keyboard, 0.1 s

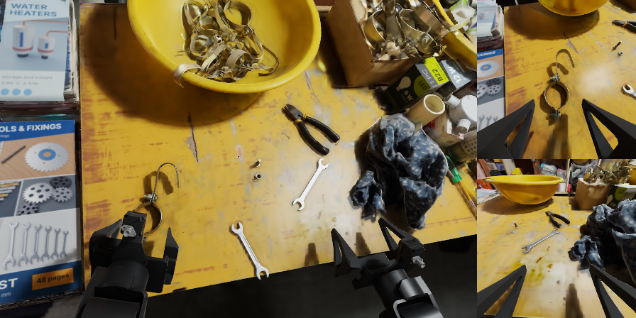R 337 552 93, -20 37 90, 97 -2 23, 99. L -51 559 82, 11 64 76, 99 0 -14, 77. Camera 604, 18 92 36, 98 -19 0

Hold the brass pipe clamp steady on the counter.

R> x1 L> f1 w1 x1
